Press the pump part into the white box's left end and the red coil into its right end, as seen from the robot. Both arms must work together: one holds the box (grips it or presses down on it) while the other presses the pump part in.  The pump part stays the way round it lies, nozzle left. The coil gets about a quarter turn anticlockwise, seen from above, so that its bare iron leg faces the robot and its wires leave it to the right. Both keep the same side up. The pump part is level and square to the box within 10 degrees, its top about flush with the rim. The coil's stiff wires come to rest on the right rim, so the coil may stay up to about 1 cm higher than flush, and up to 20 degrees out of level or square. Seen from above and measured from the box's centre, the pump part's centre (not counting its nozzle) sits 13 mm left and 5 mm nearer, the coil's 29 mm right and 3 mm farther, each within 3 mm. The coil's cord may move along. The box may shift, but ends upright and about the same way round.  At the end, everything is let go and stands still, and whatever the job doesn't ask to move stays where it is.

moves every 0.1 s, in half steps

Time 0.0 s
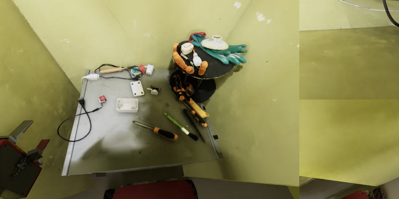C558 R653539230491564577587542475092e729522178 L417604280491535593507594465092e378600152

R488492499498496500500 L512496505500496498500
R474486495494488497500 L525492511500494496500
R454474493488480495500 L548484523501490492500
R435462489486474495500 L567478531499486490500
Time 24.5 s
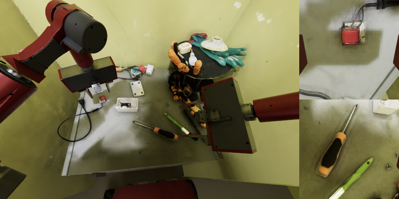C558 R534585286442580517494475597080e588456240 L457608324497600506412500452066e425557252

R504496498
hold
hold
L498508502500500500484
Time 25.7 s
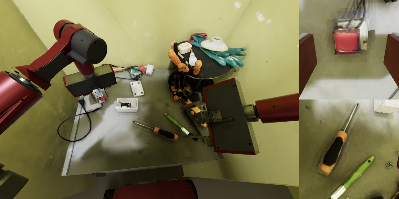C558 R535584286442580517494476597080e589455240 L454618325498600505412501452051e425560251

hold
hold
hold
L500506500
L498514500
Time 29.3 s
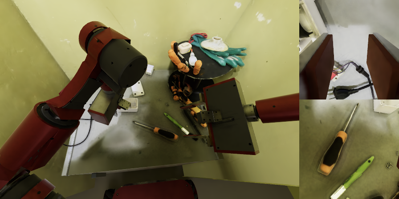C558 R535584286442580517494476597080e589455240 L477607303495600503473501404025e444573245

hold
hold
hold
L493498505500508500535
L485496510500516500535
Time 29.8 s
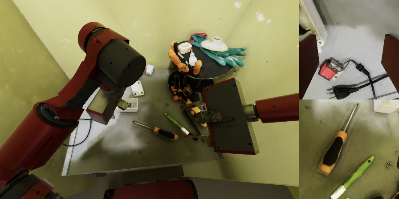C558 R535584286442580517494476597080e589455240 L475607303494600502470500405054e442573245

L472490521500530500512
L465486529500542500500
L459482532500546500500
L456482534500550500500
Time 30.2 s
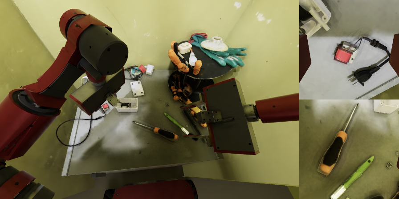C558 R535584286442580517494476597080e589455240 L468604309495600504441500420060e434568248

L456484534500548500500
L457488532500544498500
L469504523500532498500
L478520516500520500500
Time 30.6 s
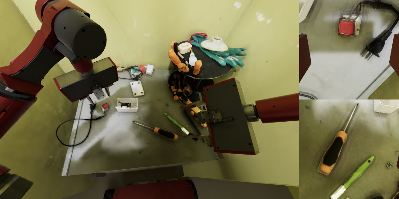C558 R535584286442580517494476597080e589455240 L460603314497600505421501438060e426563250

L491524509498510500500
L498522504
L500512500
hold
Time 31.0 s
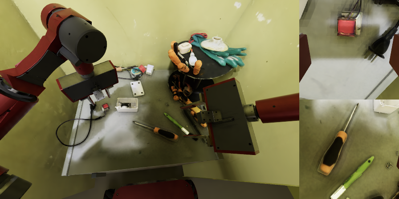C558 R535584286442580517494476597080e589455240 L459607315498600505419501442060e425564250

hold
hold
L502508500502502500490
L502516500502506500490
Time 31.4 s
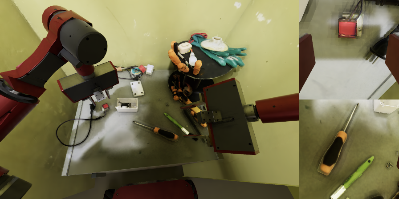C558 R535584286442580517494476597080e589455240 L460608315498600505418501443052e425564249

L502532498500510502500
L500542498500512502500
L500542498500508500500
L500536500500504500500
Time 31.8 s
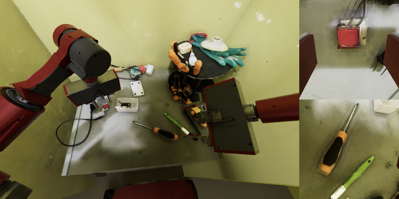C558 R535584286442580517494476597080e589455240 L460614315498600506414501449051e424567248

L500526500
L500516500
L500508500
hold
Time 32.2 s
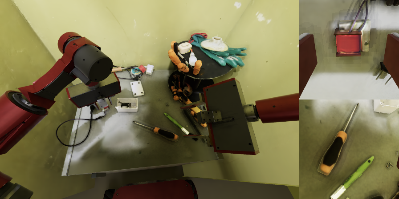C558 R535584286442580517494476597080e589455240 L460618315497600506414501450051e424569247

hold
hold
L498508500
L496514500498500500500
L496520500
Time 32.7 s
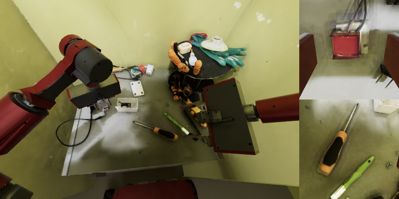C558 R535584286442580517494476597080e589455240 L460620315497600505414500450051e424569246

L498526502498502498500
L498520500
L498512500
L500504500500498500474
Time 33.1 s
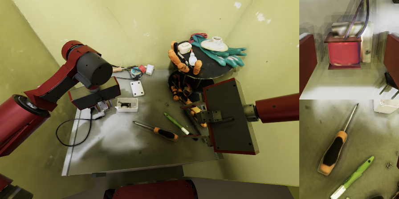C558 R535584286442580517494476597080e589455240 L459624315498600504413501450042e424570246

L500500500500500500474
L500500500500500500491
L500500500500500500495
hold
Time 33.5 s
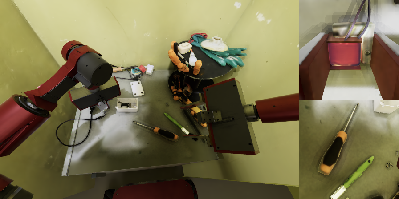C558 R535584286442580517494476597080e589455240 L459624315498600504413501450029e424570246

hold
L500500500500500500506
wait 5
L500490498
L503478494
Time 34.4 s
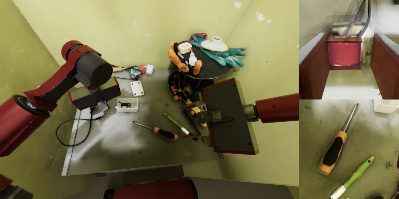C558 R535584286442580517494476597080e589455240 L459623315498600504413500451029e424570246

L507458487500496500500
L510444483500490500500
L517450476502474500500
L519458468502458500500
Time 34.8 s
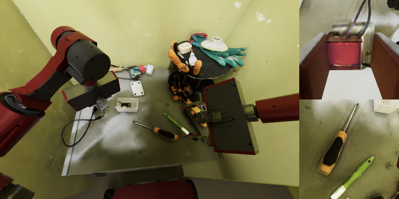C558 R535584286442580517494476597080e589455240 L461613310497600505422501437029e426570246

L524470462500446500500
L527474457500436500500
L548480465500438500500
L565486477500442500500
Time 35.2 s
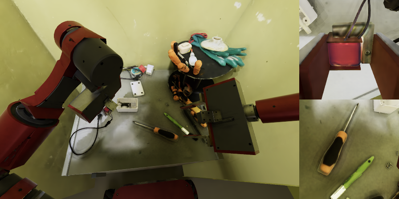C558 R535584286442580517494476597080e589455240 L469607303496600503459501409029e437574244

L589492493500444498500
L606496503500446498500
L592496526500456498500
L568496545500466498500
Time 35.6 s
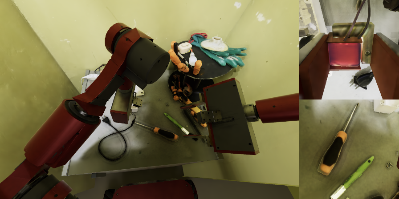C558 R535584286442580517494476597080e589455240 L488608305496600500495500400029e454569245

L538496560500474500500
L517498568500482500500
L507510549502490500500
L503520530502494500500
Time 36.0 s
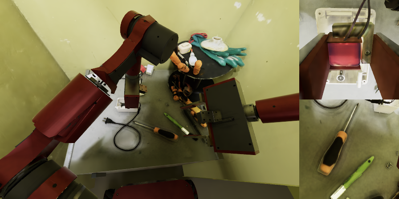C558 R535584286442580517494476597080e589455240 L491609317495600501507501400029e460558250

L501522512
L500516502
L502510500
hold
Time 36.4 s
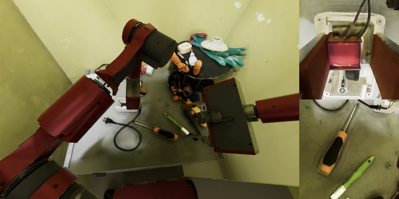C558 R535584286442580517494476597080e589455240 L491612318496600500508501400029e460558250

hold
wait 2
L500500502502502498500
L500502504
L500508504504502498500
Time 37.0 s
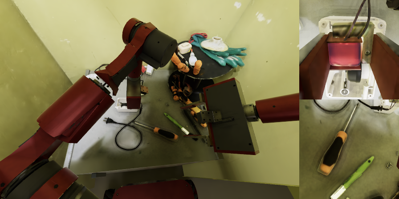C558 R535584286442580517494476597080e589455240 L492612318497600502507502400029e460558250

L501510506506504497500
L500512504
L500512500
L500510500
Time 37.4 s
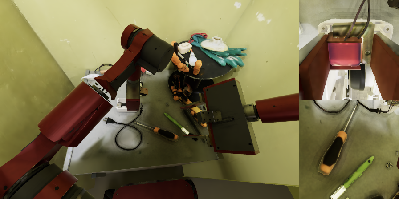C558 R535584286442580517494476597080e589455240 L492614319498600504506504400029e459561249

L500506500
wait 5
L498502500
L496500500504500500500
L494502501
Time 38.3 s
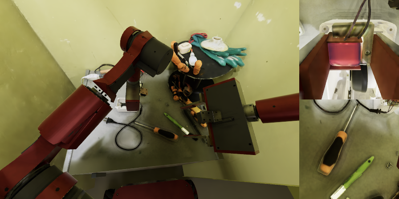C558 R535584286442580517494476597080e589455240 L492615319498600506506506400029e458563248

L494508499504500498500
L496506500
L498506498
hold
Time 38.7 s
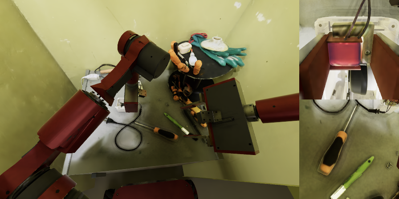C558 R535584286442580517494476597080e589455240 L491616319499600507506507400029e457565247

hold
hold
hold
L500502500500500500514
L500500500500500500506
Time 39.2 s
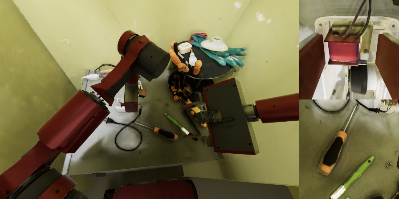C558 R535584286442580517494476597080e589455240 L491616319499600507506507400038e457565247

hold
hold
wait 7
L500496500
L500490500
